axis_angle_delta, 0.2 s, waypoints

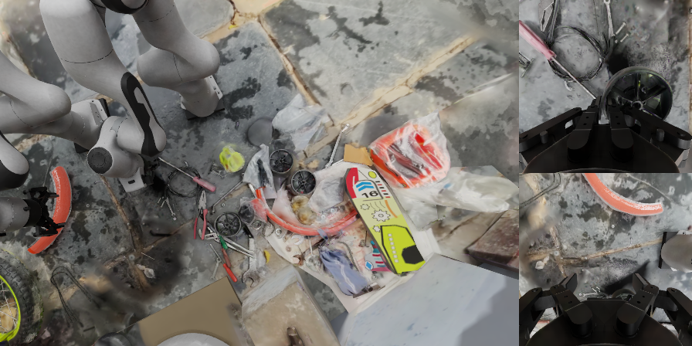R 329 -248 317, 0 0 -100, -100 -1 0, 85. L 246 -3 134, -3 1 -100, 3 -100 -1, 8. Camera 467 375 1170, -8 2 -100, 29 96 0

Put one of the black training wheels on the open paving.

left position: -5.9 -6.9 -1.8; rotation: -0.26 0.91 0.32 2.0; gripper: 0.0
